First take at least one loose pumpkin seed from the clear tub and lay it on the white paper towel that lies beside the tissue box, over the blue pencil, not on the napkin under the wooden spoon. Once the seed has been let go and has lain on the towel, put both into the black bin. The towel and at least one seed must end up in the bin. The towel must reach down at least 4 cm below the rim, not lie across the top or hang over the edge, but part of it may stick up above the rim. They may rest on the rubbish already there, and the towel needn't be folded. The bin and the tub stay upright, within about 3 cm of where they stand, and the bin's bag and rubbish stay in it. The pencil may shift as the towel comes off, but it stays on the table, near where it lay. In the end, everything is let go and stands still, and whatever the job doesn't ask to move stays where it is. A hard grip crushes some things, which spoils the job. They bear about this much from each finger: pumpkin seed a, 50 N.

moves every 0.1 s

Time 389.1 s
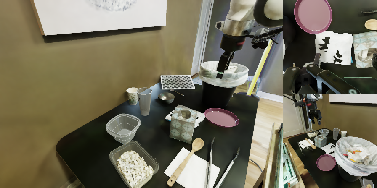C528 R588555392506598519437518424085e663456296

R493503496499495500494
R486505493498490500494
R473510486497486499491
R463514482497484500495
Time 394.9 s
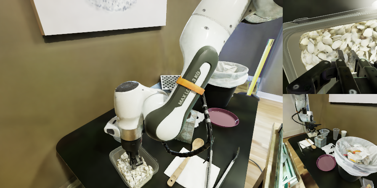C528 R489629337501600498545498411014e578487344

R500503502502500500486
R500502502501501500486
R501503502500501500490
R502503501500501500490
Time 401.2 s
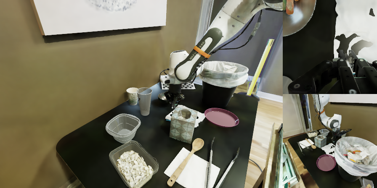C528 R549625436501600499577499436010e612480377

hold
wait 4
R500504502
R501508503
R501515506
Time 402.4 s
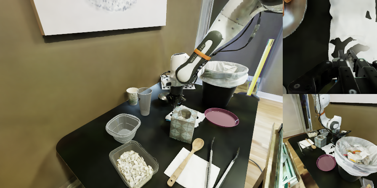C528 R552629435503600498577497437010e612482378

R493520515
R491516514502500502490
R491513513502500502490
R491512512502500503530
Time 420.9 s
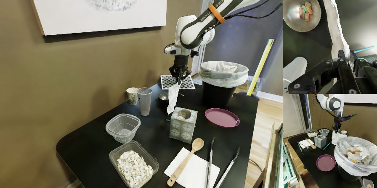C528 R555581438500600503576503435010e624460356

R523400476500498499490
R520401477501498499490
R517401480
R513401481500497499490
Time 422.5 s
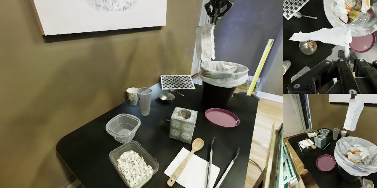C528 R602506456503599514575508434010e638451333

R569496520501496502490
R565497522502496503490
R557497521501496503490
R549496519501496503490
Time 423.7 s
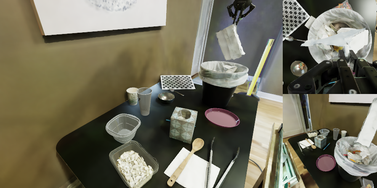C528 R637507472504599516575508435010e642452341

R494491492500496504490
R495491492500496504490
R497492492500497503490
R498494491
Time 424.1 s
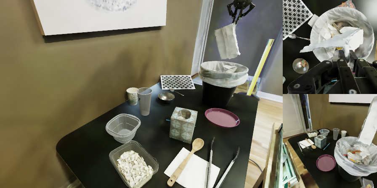C528 R637506472500598517577511437010e642452341

R499496491
R498499491
R499501493
R500503495
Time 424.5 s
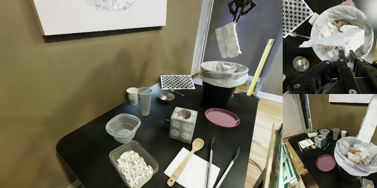C528 R636504471499599517577511438010e642452340

R500504497
R501504498
R501502499
hold
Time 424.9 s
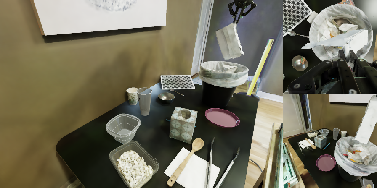C528 R636505470500599516577511437010e642452340

hold
hold
hold
hold
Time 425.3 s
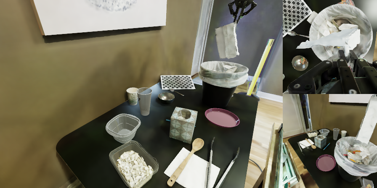C528 R636505470500599516577511437010e642452339

hold
hold
hold
hold
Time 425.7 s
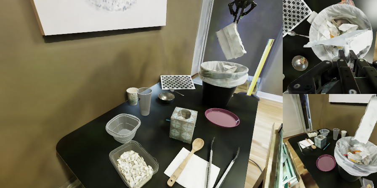C528 R636505470500599516577511437010e642452339

hold
hold
hold
R500507502
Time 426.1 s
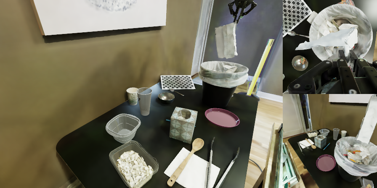C528 R636505470500599516577511437010e642452339

R500515502
R500527501
R500537501
R500548500
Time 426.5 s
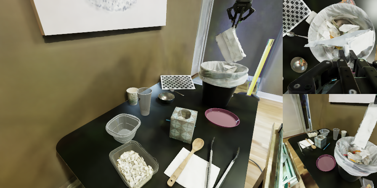C528 R636513470500599516577511437010e642452339

R500556499
R500563498
R500566498
R500568499
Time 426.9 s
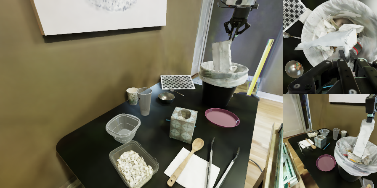C528 R636531470500599516577511437010e642452340

R499569500
R499570501
R499570502
R499570502
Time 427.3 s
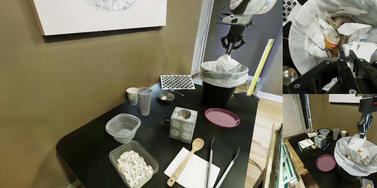C528 R636552469500599517577511437010e642453344

R499570503
R499565504
R498561504
R498551505
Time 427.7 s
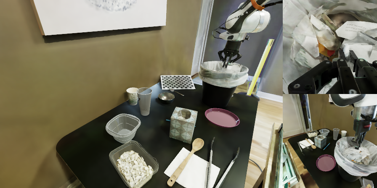C528 R637572469500599516577511437010e641455351

R498544505
R498532505
R498525505
R498516504
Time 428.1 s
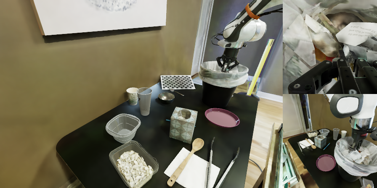C528 R637580469500599517577511437010e641457356

R498512502
R498509502
R498509501
R498508501
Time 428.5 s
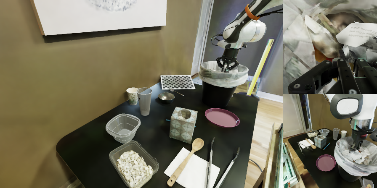C528 R637581469500598517576511437010e641458356

R498508501
R498508501
R497507501
R497504502
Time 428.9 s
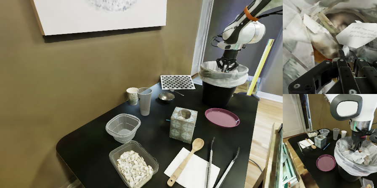C528 R636583469500599517577511437010e641458357

R498502502
R499499502
R500498502
R501498502
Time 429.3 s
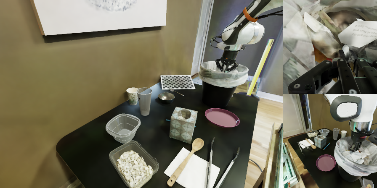C528 R636583469500599517577511437010e640458358

R501498502
R501498502
R501498501
hold
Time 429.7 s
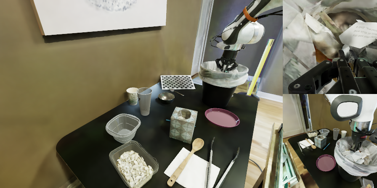C528 R636583470500599517577511437010e640458358

hold
hold
hold
R501500499499500500530
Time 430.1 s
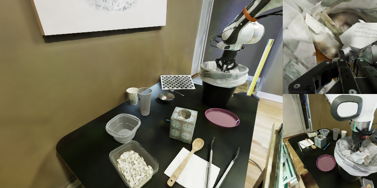C528 R636583470500599517577511437011e640458358

R501499499499500500530
R500499499499500500529
R500498499499500500520
R500494499499500500511
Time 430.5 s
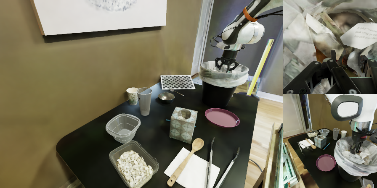C528 R636583470500599517577511437039e640458358

R500491499
R500480499
R501469498
R501451495
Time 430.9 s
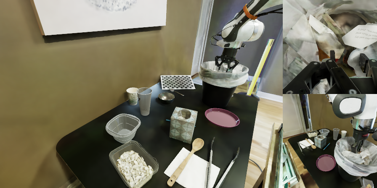C528 R636579471500599516577510437040e640458356

R501437492
R501424486501500500507
R502417481501500499507
R503423477501500499511
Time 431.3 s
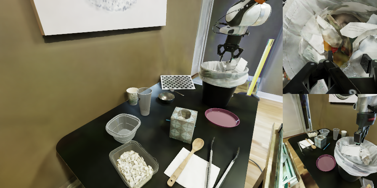C528 R636560469499599515577511437048e641454347

R503431475501500499506
R504448478501500498511
R504461481501501498507
R504477487501501498505
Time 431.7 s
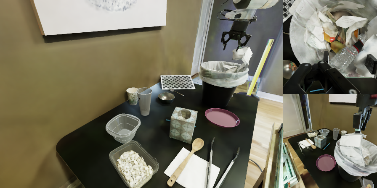C528 R635544464498599516577512438060e642451337

R504488492
R504495494
R504498495
R504498495
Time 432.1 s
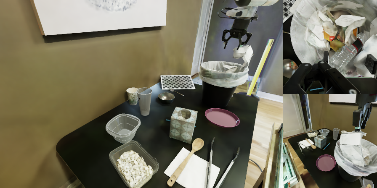C528 R636542464498599516577512438060e642451336

R504497496
R503497496
R502498495
R501498496
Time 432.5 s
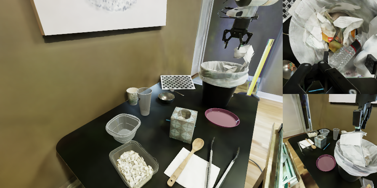C528 R636542463500599516577511438060e642451335

R500499496
R500500497
hold
hold
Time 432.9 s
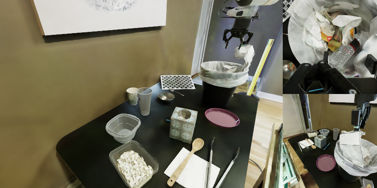C528 R636541462500599516577511437060e642450334

hold
hold
R500500502
R500500502
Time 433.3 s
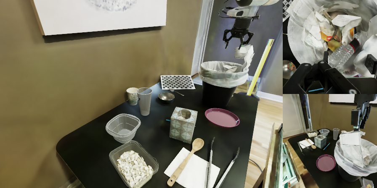C528 R637542462500599516577511437060e643450334

R500500502
R500500502
R500500502
R500500502
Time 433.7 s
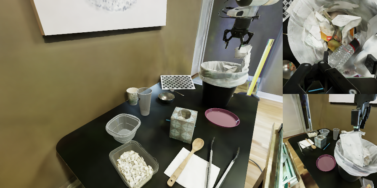C528 R637542462500599516577511437060e643450334

R500500502
R500500502
R500500502
R500500502
R500500502
R500500502
R500500502
R500500502
R500500502
R498503504
R496507505
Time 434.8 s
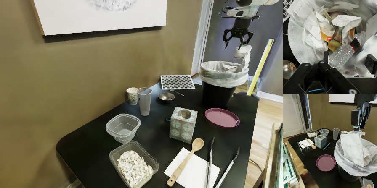C528 R636542462500599517577511437060e642451334

R492512510
R488517514
R484521519
R481523523
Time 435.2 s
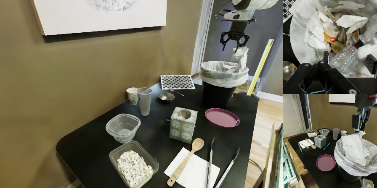C528 R634546465500599517577511438060e642451338

R479524527
R478526529
R478528530
R479530530
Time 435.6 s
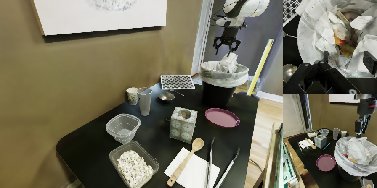C528 R628553471500599517577511438060e640454346

R481530528
R483530525
R486527521
R489523518
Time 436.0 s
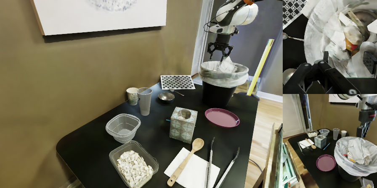C528 R623562477500599517577511438060e638457354

R493514513
R496508509
R498503506
R498501504
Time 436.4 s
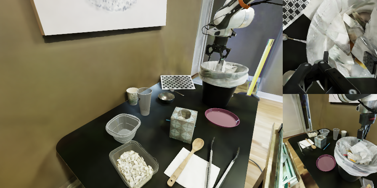C528 R622565479500599517577511438060e637458357

R498500504
R498500503
R498501503
R499501502
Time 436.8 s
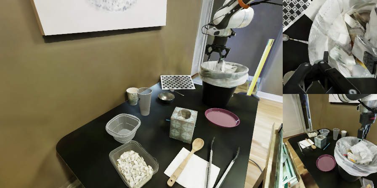C528 R622564480500599517577511437060e637458358

hold
hold
hold
hold
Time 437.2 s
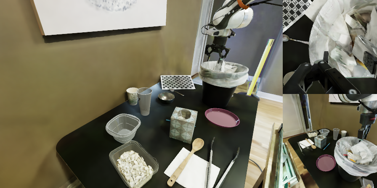C528 R622565480500599517577511437060e637459358

hold
hold
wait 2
R495500497
R490500496
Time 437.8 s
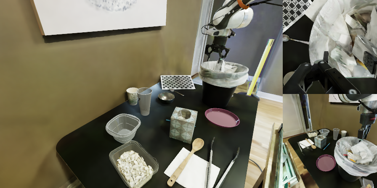C528 R621565480500599517577511437060e637459358

R481499493
R475498491
R472494487
R471490484
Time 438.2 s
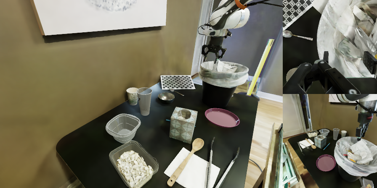C528 R614565479500599517577511437060e636459358

R476483482
R482477481
R491475481
R497476482
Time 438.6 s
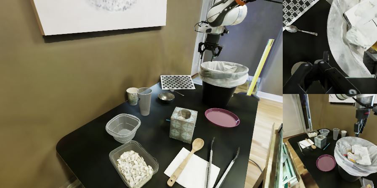C528 R608560477499598518577512438060e635458355

R500483484
R501490486
R501496488
R500498488
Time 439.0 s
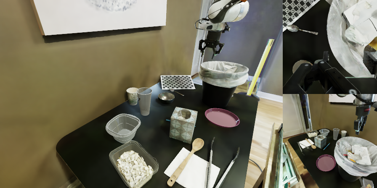C528 R608556476499598518577512437060e636456353

R500499488
R500498490
R501498492
R502498495
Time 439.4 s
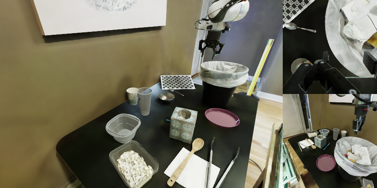C528 R607556474500599517577511437060e636456352

R503499497
R502500499
hold
hold
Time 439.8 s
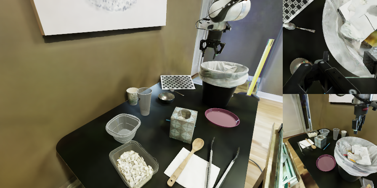C528 R608556473500599517577511437060e636456351

R499501502
R499501502
R499501502
R499501502
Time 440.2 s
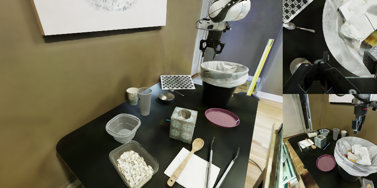C528 R608556473500599516577511437060e636456351

R500501502
R500501502
R500501502
R500501502
